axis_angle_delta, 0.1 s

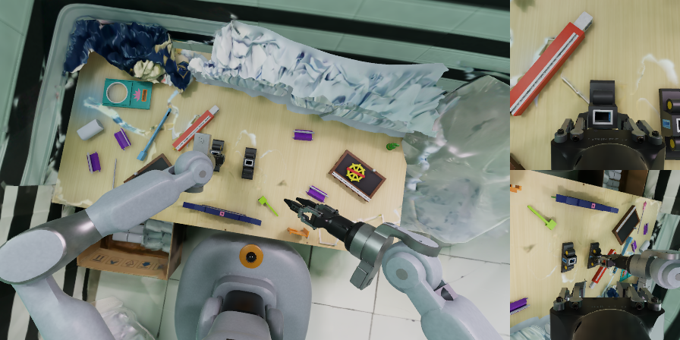R 451 -84 303, 29 69 -66, -14 71 69, 48. L 565 186 37, 25 0 -97, 1 -100 0, 42. Camera 473 15 987, 6 2 -100, 15 -99 -1

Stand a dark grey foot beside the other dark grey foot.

right position: 0.0 0.0 0.0; rotation: -0.21 -0.38 -0.90 0.1; gripper: 4.9
left position: 0.0 0.0 -0.5; rotation: -0.49 -0.87 0.07 0.1; gripper: 0.0
